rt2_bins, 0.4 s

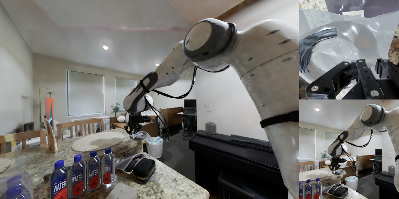R 682 -66 187, 22 -3 -97, 23 97 2, 19. Camera 112 325 445, 70 -71 1, -71 -70 -2

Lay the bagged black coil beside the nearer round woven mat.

0 165 121 127 127 129 139 254
